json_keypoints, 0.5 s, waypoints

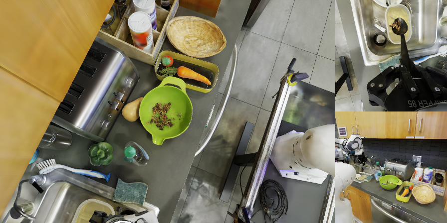R 501 400 175, 25 10 -96, 96 -13 24, 18. Camera 416 204 871, 8 -21 -97, -93 -36 0
{"arm": {"points": [470.3, 387.8, 290.1, 482.5, 402.8, 170.2, 519.3, 397.8, 179.4]}}

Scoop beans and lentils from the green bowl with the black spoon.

{"arm": {"points": [453.2, 473.2, 268.8, 499.7, 440.4, 162.7, 517.2, 440.4, 172.3]}}
